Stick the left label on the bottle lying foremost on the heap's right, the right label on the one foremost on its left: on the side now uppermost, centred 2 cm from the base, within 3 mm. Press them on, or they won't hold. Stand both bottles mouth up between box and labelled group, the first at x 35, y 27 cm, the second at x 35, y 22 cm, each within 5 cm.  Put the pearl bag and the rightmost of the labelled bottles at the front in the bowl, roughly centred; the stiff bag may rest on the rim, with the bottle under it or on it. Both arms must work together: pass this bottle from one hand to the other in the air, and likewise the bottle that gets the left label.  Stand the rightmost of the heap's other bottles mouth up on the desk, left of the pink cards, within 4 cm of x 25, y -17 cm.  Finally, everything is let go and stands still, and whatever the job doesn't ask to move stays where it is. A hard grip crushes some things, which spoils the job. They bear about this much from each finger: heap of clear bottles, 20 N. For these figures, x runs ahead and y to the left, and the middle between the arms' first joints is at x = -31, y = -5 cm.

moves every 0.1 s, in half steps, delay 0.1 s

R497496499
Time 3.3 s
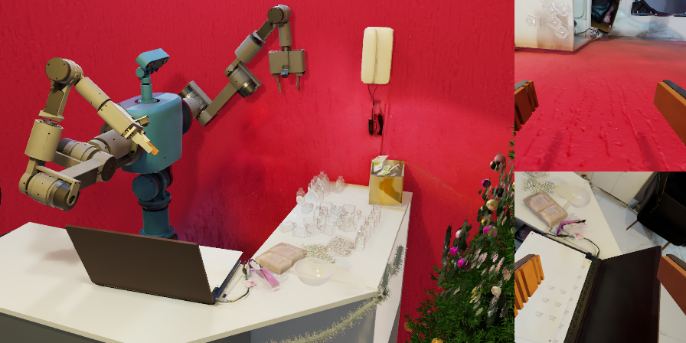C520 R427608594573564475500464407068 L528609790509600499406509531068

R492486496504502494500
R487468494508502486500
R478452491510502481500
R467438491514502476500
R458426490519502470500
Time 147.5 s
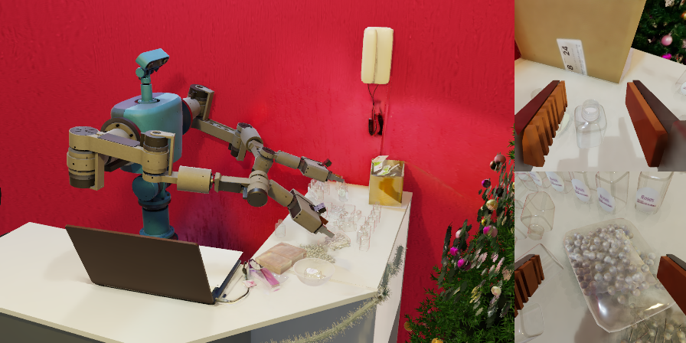C520 R553689643575563520514514402068 L575680732592538505509490401034

R501502491510494498500
R501502491509494495500
R501502491509496497500
R499502492508496497500
R499502492505496496500
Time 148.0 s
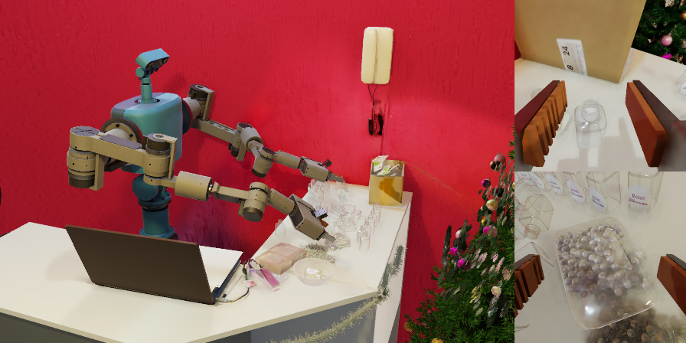C520 R553690639575560529520521404068 L575680732592538505509490401034

R501502491506498493500
R502500493506500493500
R500500494504500494500
R500500494502498495500
R502502493503498497500
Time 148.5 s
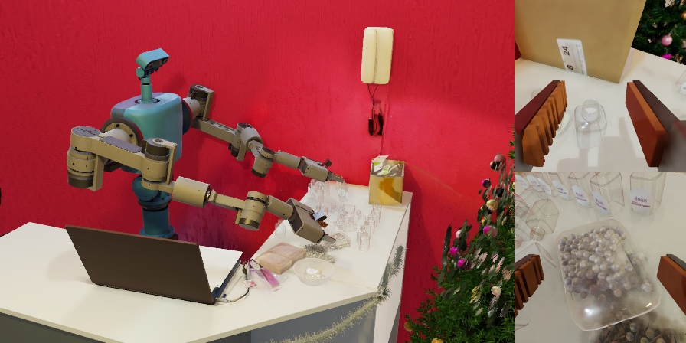C520 R553690639577554534524525406068 L575680732592538505509490401034

R500500496
R501500497503500497500
R500500496502500493500
R500502494502502493500
R501500491502502495500
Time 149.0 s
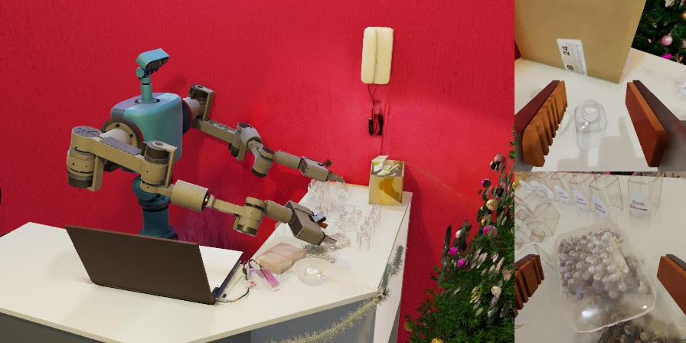C520 R553691638579550536526526407068 L575680732592538505509490401034

R500500494502500495500
R500500496502500495500
R502502493502502495500
R500500494502500495500
R500500494502500495500
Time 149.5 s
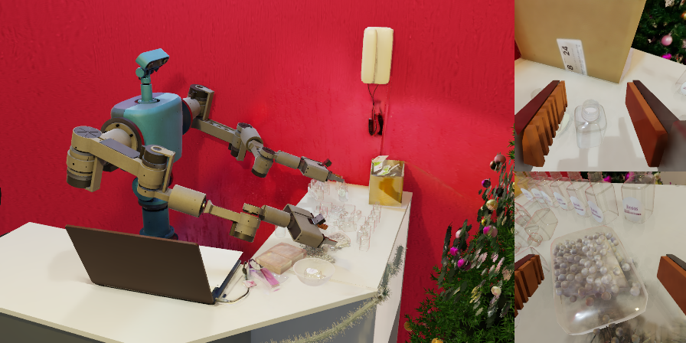C520 R554691636581545536527526407068 L575680732592538505509490401034

hold
hold
hold
hold
R501510504
R505526513
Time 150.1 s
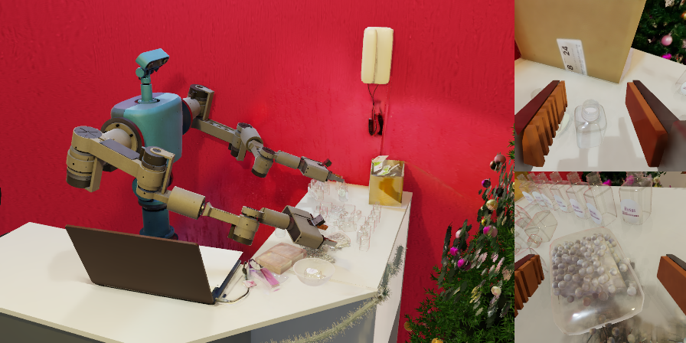C520 R553691636582543537527526407068 L575680732592538505509490401034

R505530513
R502514510
R500502504
hold
hold
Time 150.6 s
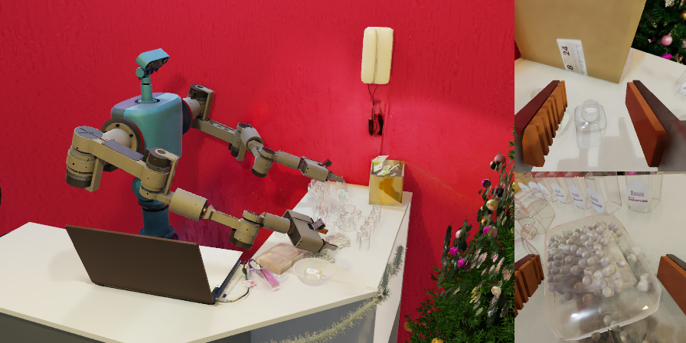C520 R554695638582543537527527408068 L575680732592538505509490401034

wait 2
R498502501
R497506503
R497506503
R497504503
R496504501495496498500
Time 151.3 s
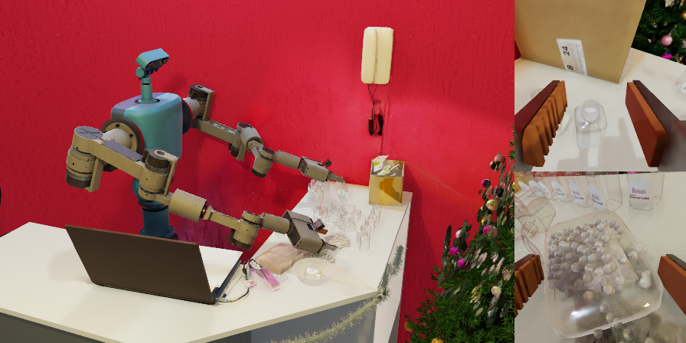C520 R554696639582543537527527408068 L575680732592538505509490401034

R496504501490494495500
R499504503490494495500
R499506503490494495500
R497504503490494497500
R496504501490496497500
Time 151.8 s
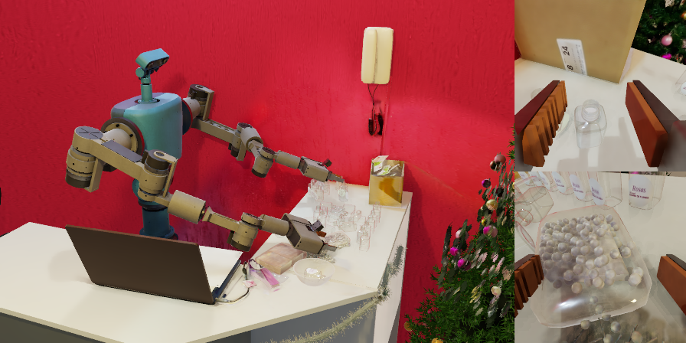C520 R553697638582544536532517407068 L575680732592538505509490401034

R497504503490496495500
R497504503492494495500
R497504499492496496500
R497504503492496496500
R498506501490494497500
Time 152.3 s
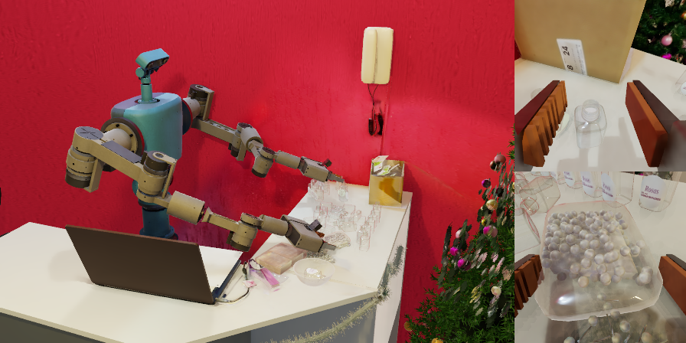C520 R552698639582543537537508408068 L575680732592538505509490401034

R498506501490496497500
R498504505492496495500
R498502501495496498500
hold
hold
